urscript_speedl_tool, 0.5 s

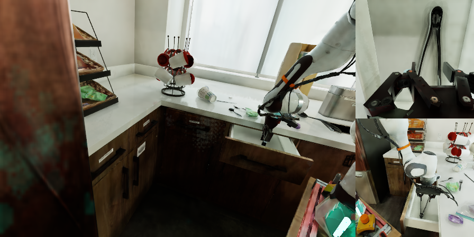R 543 462 817, 0 100 2, -33 2 -94, 56. Camera 389, 5 42 91, 99 -12 0

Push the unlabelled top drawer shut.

speedl(in_tool([0.001, 0.001, 0.001, 0.00, 0.00, 0.00]), a=5)
rq_move(94)
